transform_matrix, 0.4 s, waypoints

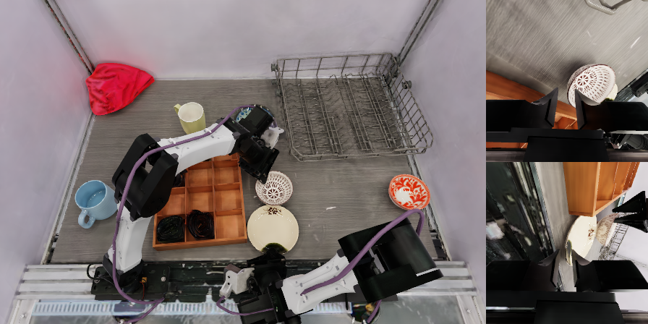R 61 -71 22, 74 25 -62, 66 -8 75, 23. L 293 -51 53, 7 -44 -90, -67 -69 28, 33. Camera -114 -8 855, 50 1 -87, -1 -100 -2
right matrix: -0.141 0.659 0.739 0.061 0.964 -0.077 0.253 -0.071 0.224 0.748 -0.625 0.022; gripper: 0.023
left matrix: 0.743 -0.666 0.066 0.293 -0.579 -0.689 -0.435 -0.051 0.336 0.285 -0.898 0.053; gripper: 0.033

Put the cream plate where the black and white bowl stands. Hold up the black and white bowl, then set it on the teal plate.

right matrix: -0.134 0.668 0.732 0.061 0.965 -0.079 0.250 -0.071 0.225 0.740 -0.634 0.022; gripper: 0.000
left matrix: 0.742 -0.667 0.069 0.294 -0.582 -0.692 -0.427 -0.053 0.333 0.277 -0.902 0.056; gripper: 0.000
